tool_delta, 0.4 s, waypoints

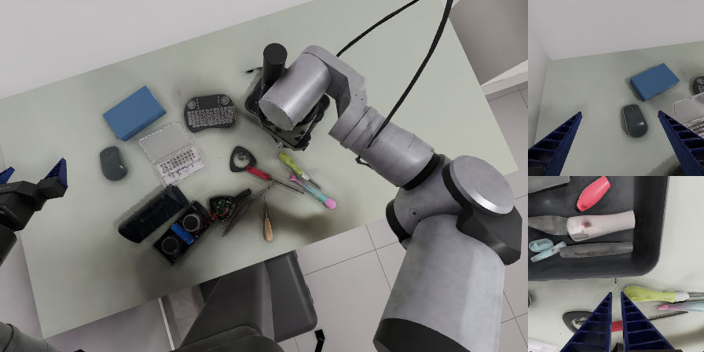R 48 659 162, 0 100 0, 81 0 -58, 13. L -452 506 77, -12 60 79, 99 -2 17, 103. Camera 702, 0 99 11, 100 0 0

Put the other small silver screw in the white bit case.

R502498532500500502501
